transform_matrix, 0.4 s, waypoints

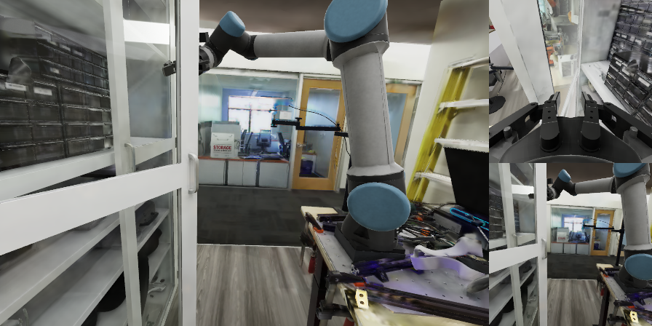R 601 37 244, 16 90 -42, 98 -18 0, 36. Camera 381 585 121, 4 -98 -20, -100 -5 6
matrix: 0.078 0.984 0.159 0.601 0.409 -0.177 0.895 0.037 0.909 -0.005 -0.417 0.244; gripper: 0.036

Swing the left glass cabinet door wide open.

matrix: 0.073 0.986 0.151 0.584 0.419 -0.168 0.892 0.051 0.905 -0.002 -0.426 0.245
